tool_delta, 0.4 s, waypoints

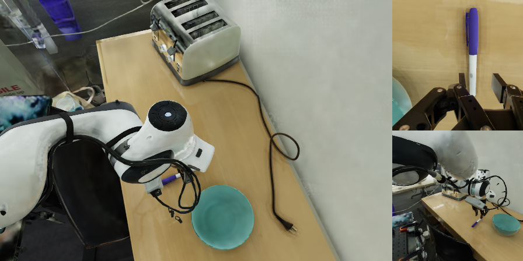R -37 751 255, 3 100 4, -35 -2 94, 40. Camera 804, 0 89 46, 100 0 0

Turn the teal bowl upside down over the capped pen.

R516459437506474557499
